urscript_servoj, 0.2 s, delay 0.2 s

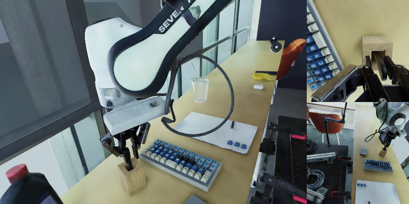R joints 22 50 2 -81 -3 131 47, 662 278 110, -2 -1 -100, 39 92 -2, 28. Camera 352 557 450, 56 -72 -41, -81 -57 -9
servoj([0.3759, 0.8754, 0.0317, -1.4215, -0.0437, 2.2780, 0.8245])
rq_move(175)

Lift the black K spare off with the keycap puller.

servoj([0.3736, 0.8825, 0.0341, -1.4191, -0.0454, 2.3017, 0.8163])
rq_move(174)
